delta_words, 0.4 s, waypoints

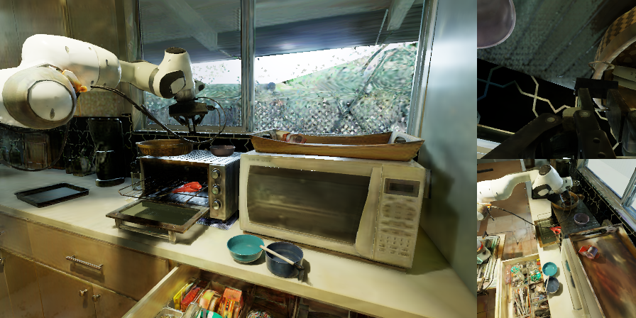R -205 54 1039, 1 79 62, -99 8 -9, 17. Camera 433, 0 18 98, 100 0 0

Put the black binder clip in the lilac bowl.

R right 116 down 19 near 32 tipaway 3 cw 14 tipleft 4 close 17
